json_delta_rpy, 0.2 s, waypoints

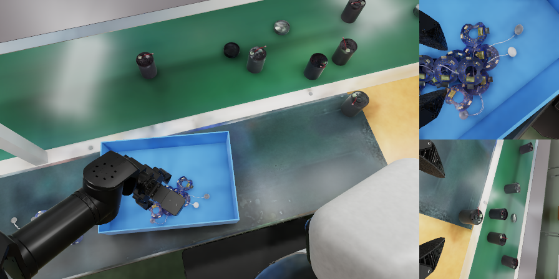R 268 -451 218, 75 30 -59, 36 -93 -2, 92. L 339 272 25, -2 -9 -100, -66 75 -5, 64. Camera 139 166 966, 33 -8 -94, -25 -97 0

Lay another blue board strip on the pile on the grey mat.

{"left": {"position": {"x": -1.0, "y": 0.9, "z": -3.2}, "rotation": {"roll": 0.2, "pitch": 0.0, "yaw": 0.0}}}
